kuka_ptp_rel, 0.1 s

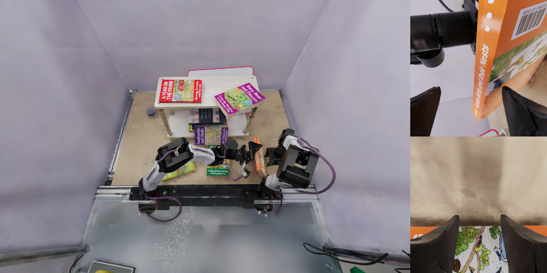R joints -25 82 40 -46 4 65, 184 -370 20, -3 -7 -100, -100 0 3, 51. L joints -69 125 73 40 21 92, 197 -273 132, -1 -98 -21, -6 21 -98, 77. Camera -176 -3 952, 49 1 -87, 0 -100 -1

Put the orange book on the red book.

R: PTP_REL {A1 0.00, A2 0.00, A3 0.00, A4 0.00, A5 0.00, A6 0.09}
R: GRIP(50.3)
L: PTP_REL {A1 -0.08, A2 -0.03, A3 -0.08, A4 0.16, A5 -0.07, A6 -0.14}
L: GRIP(77.0)
